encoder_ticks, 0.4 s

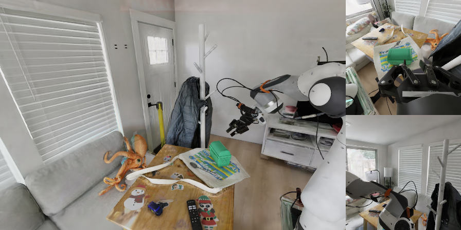R joints -32 -4 -28 -127 52 100 61, 400 -298 149, 60 56 -57, 66 -75 -5, 50. Camera 251 590 619, 50 -78 -36, -85 -52 -6
1684,1997,1728,607,2635,3187,2737,50

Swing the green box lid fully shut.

1684,2004,1726,612,2636,3184,2733,50
